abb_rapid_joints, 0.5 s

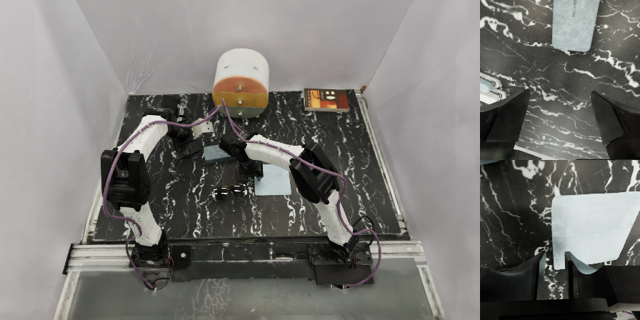R joints 48 125 98 -61 19 47, 287 -27 32, 26 -20 -94, 0 -98 21, 30. L joints -7 104 83 -51 21 67, 390 224 104, 24 -39 -89, -96 -24 -16, 89. Camera -179 12 948, 51 2 -86, -1 -100 -2
T_ROB_R: MoveAbsJ [48.3,124.8,97.5,-61.4,18.7,47.3], vmax, fine, tool0;
T_ROB_R: g_MoveTo 30.0;
T_ROB_L: MoveAbsJ [-6.8,104.3,82.8,-50.8,20.6,67.2], vmax, fine, tool0;
T_ROB_L: g_MoveTo 88.8;

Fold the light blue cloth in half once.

T_ROB_R: MoveAbsJ [48.4,126.2,94.0,-57.2,18.7,47.3], vmax, fine, tool0;
T_ROB_R: g_MoveTo 30.1;
